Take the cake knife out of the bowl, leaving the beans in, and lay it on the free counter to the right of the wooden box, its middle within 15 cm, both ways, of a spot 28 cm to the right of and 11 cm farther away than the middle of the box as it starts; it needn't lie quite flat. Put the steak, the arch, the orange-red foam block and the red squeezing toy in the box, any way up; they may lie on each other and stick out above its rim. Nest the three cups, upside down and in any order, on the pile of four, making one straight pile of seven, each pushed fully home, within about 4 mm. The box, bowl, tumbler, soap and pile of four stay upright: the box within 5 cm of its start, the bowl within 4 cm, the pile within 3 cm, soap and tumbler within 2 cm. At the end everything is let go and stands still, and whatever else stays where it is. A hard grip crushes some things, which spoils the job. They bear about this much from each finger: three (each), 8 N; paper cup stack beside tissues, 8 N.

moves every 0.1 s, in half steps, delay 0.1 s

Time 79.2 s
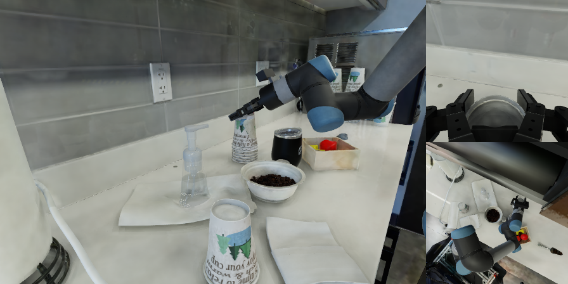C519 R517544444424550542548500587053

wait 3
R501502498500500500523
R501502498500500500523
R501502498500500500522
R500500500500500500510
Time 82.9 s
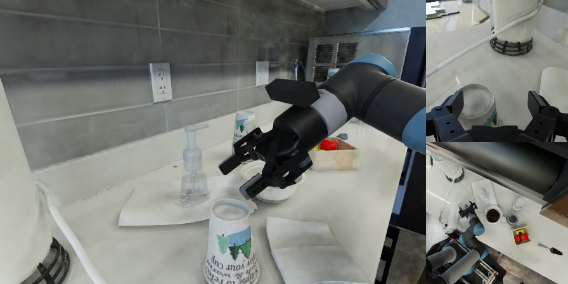C519 R507548326421550466461500592076

R503504481
hold
hold
hold
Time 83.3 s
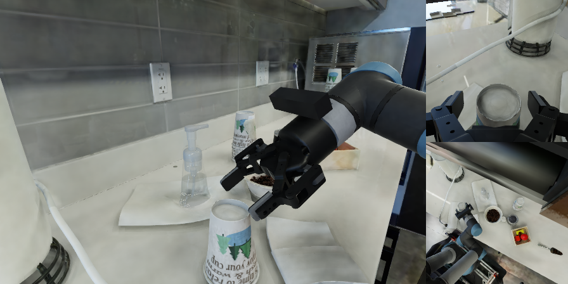C519 R507549323421550465459500591076

hold
R497502501
R488506500
R478514498
R468520494
R465524492
R464526489
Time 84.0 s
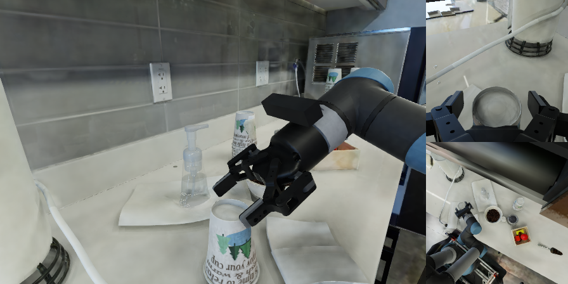C519 R502552322421550465459500591076

R465526488
R471522486
R480514490
R490506496
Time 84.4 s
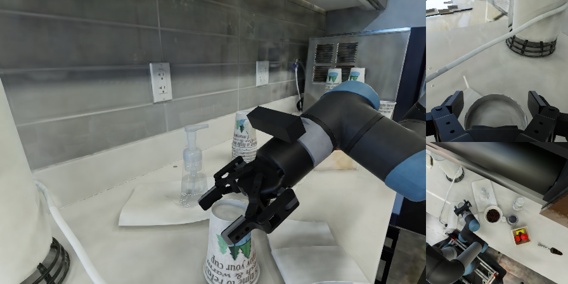C519 R497556320421550465459500591076

R497502501
hold
hold
hold
R499500502500500500477
